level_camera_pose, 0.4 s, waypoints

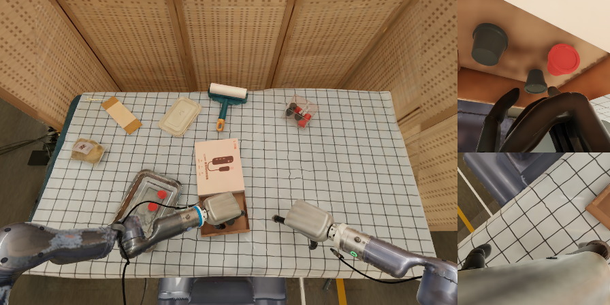R 193 647 9, -13 93 -34, -77 12 63, 106, tips -3 66 143, -4 161 140, -23 81 103, -33 82 79, -50 83 72. L 6 715 41, 33 78 -53, 84 1 54, 37, tips 17 91 120, 37 122 141, 35 78 87, 45 82 70, 57 85 57. Camera 748, 0 93 37, 100 0 0
R548662252487593466423512563106t500500500i500500500m500500500r500500500l500500500 L502679260533578447584501554037t500500500i500500500m500500500r500500500l500500500

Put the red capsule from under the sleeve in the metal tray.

L502674264532583453587495550044i500499500
